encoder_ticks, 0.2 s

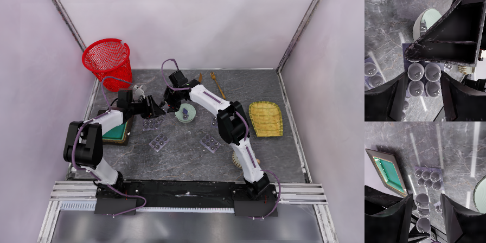R joints 38 134 118 -40 -17 57, 396 110 101, 23 57 -79, -15 -78 -61, 45. L joints -8 94 51 1 43 -28, 355 127 114, 44 -75 -49, -21 -62 76, 50. Camera -170 -23 956, 49 4 -87, 2 -100 -4
2476,3576,3388,1598,1855,2694,45,1961,3119,2625,2056,2534,1733,50

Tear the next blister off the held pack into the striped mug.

2484,3574,3382,1612,1841,2701,46,1961,3118,2624,2056,2538,1733,43
